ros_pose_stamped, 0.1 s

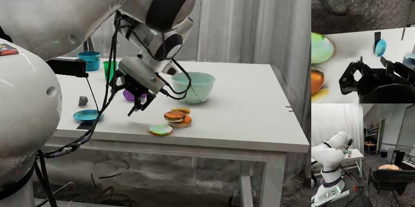R 716 -218 46, 25 51 -83, 36 74 56, 69. Camera -411 -131 442, 93 -16 -33, -17 -99 0
pose: {position: {x: 0.7156, y: -0.2178, z: 0.0456}, orientation: {x: 0.217, y: 0.930, z: 0.288, w: 0.067}}
gripper: {position: 0.0691}

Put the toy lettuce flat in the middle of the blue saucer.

pose: {position: {x: 0.6718, y: -0.2425, z: 0.0618}, orientation: {x: 0.263, y: 0.943, z: 0.199, w: 0.038}}
gripper: {position: 0.0882}
